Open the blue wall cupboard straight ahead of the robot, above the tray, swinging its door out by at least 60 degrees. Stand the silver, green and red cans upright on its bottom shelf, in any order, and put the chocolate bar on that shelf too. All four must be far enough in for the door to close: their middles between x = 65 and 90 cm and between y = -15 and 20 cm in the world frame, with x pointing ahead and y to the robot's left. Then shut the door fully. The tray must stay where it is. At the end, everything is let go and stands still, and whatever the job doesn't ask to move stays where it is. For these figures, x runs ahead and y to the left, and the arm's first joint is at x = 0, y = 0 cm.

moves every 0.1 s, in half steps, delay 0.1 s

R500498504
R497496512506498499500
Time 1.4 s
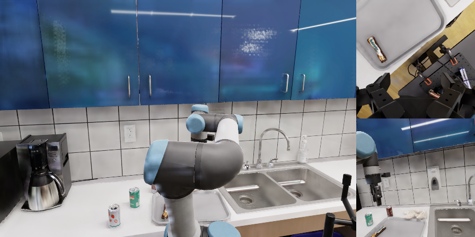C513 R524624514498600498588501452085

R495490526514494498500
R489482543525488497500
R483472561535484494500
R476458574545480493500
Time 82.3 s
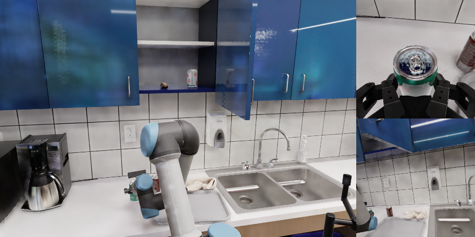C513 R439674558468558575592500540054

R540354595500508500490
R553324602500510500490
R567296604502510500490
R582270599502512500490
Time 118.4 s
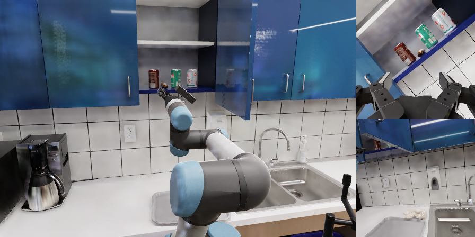C513 R491537529481484597572564525079

R607564588508524557500
R629574592513528566500
R647586588516528572500
R665594578522530577500
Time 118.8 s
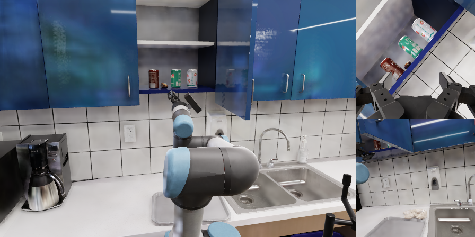C513 R502543539494477597558578522079

R676602563527528581500
R686608546533528584500
R692612527539526585500
R693614505545524583500
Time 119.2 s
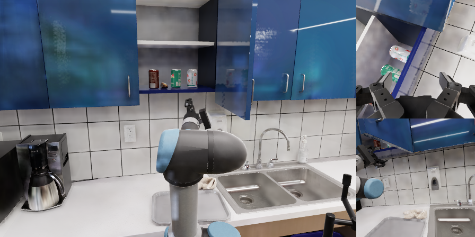C513 R522554546515468594532591526079

R689612484550522580500
R681610465552520574500
R669606448555516570500
R656600436556514562500
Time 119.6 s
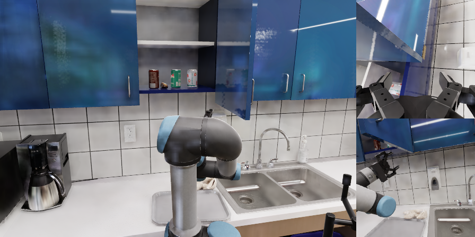C513 R545567545536459584504590543079

R639594427554512556500
R621584425553510550500
R603574425548508541500
R584562433543506535500
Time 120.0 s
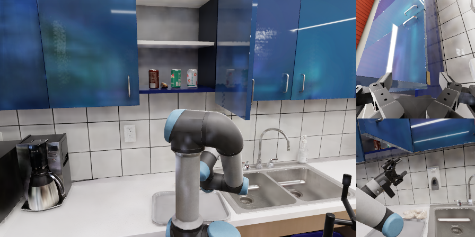C513 R562577537551451571486577563079

R565550443533504528500
R547538459524504519500
R531528475515502512500
R519518488507502507500
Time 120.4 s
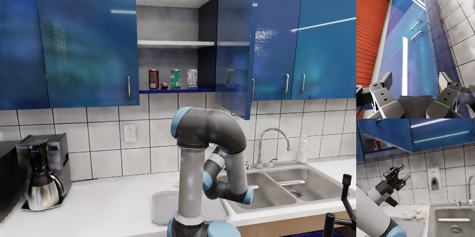C513 R570583529558447562479564574079

R513512495
R508510501
R506508503
R506508503
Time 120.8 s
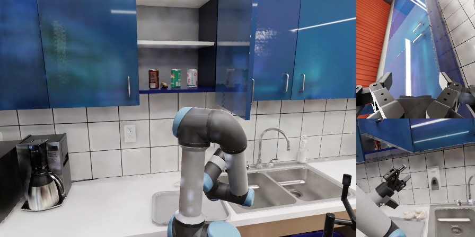C513 R571584528559447560478561576079

R506506503
R504504502
R502502502
hold
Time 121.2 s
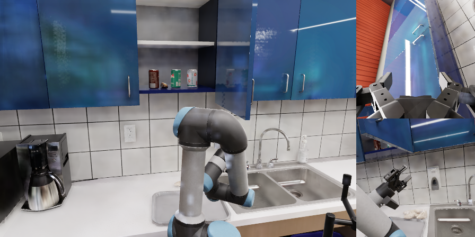C513 R572585528560447560478562576079

hold
R504484500506500497500
R514442498526500487500
R530384487550498469500
R538328468574498446500
R538292444591498421500
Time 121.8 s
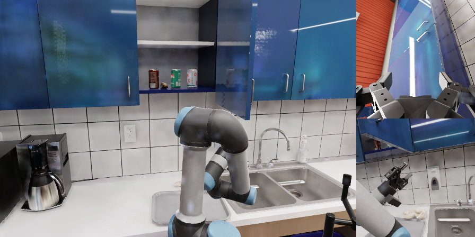C513 R574579528557439555481556581079

R527286420598500398500
R510308407593504383500
R496350407580508376500
R487396420563512384500
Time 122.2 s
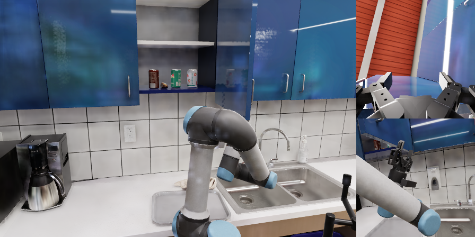C513 R578554520528407524496524597079

R484438440542512406500
R488468462527510437500
R492486479514506461500
R495494489506504481500
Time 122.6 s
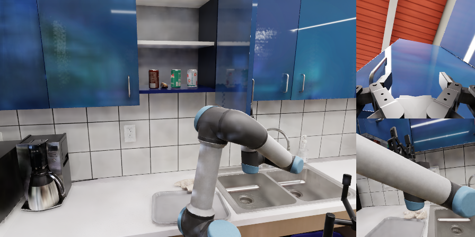C513 R576544512489401503506503600079

R497498494503502490500
R498500498
R498500498
R488500497
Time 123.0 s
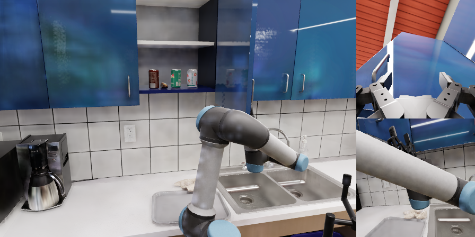C513 R576543511483401502507500600079

R478500496
R472500495500502500500
R468498495
R467496492
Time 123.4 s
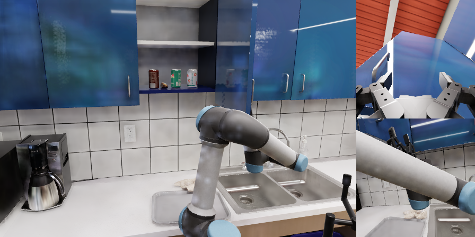C513 R575544511483401502508501600079

R467494492
R461494490500506498500
R455494489500510496500
R447494488500512496500
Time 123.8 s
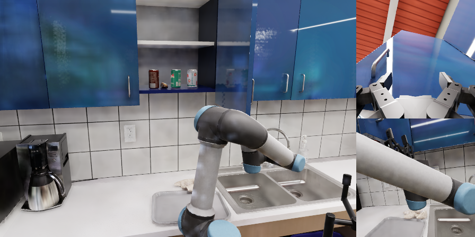C513 R572544511483401502509501600079

R443494488501514494500
R441494488501516494500
R443494488503514494500
R443494488503514494500
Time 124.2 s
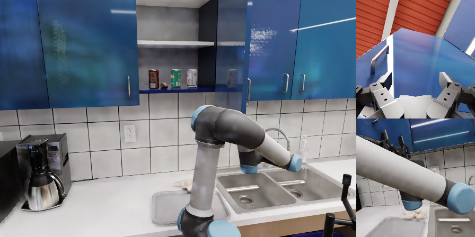C513 R567544510482402504515501599079

R443494488500514496500
R441494490500516496500
R439494489500516496500
R439494491500516496500
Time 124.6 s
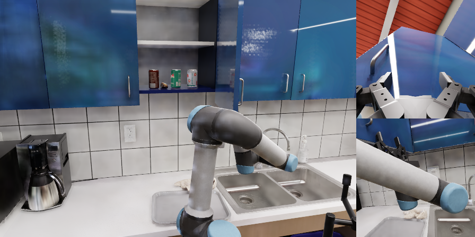C513 R562544510480402505521501598079

R443494492500514496500
R444494494500514496500
R444494494500516496500
R442494496500516496500
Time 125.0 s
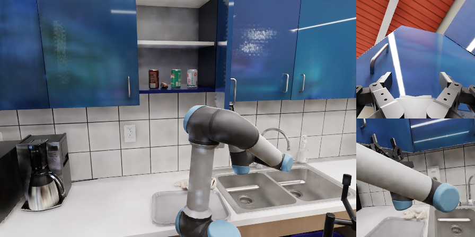C513 R556544510479402506527501596079

R442494496500516496500
R440494498498516496500
R446494496498514496500
R446494498498514496500
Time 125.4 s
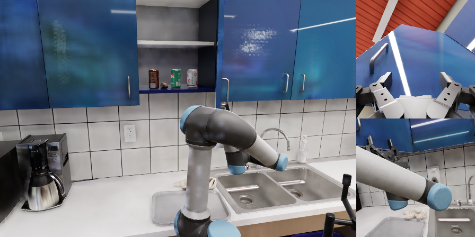C513 R550544510478403508534501594079

R446494498498516496500
R444494500500516496500
R443494502500516496500
R441494502500516496500
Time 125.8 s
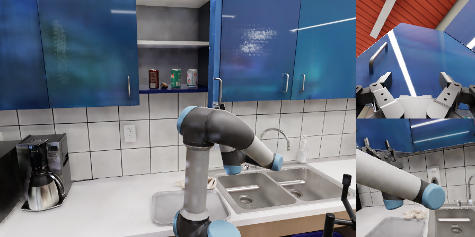C513 R544544511478403511540501592079

R446494500500514496500
R445494502498514496500
R447494502498516496500
R445494504498516496500
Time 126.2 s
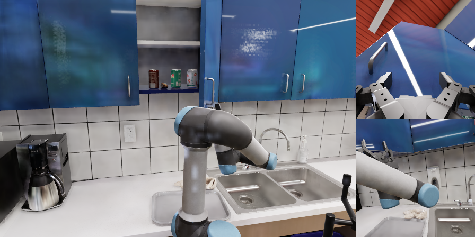C513 R539544512477404513546501589079

R445494506498516496500
R445494506498516496500
R449494505500514496500
R449494507500514496500
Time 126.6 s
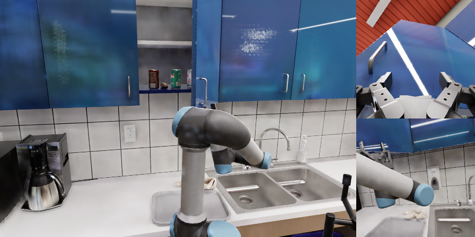C513 R533544514476404515552501586079

R449494507498514496500
R449496511498516496500
R450496513498516498500
R450498515498516498500
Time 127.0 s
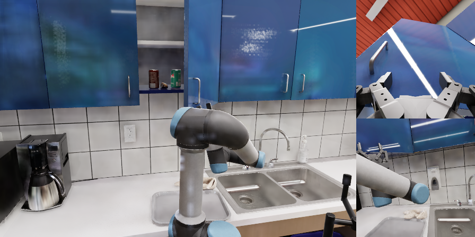C513 R528544515476404517557500582079

R454498515498516498500
R456500517496516498500
R457500522496516498500
R457500524496516498500
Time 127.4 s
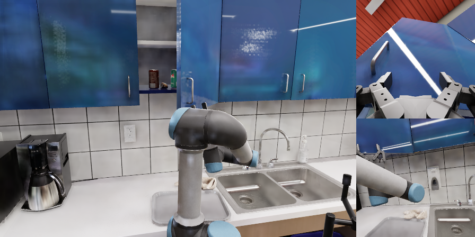C513 R522543517476405519563499578079

R455500525496516498500
R455500525496516498500
R459500524496514498500
R459500526496514498500
